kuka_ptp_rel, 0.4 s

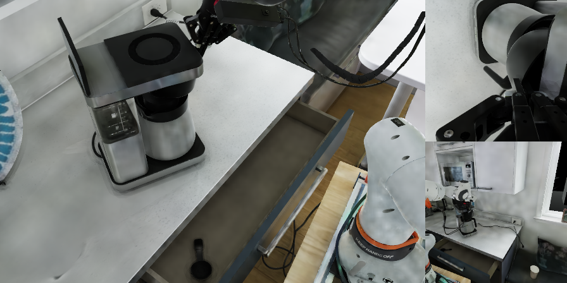R joints 43 -32 -49 -129 -12 124 34, 513 -71 486, 30 22 -93, 52 78 35, 4. Camera 96 567 1057, 33 -56 -76, -86 -51 0

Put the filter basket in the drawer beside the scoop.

PTP_REL {A1 -2.50, A2 1.63, A3 2.15, A4 2.88, A5 -4.49, A6 -6.97, A7 0.45}
GRIP(0.2)
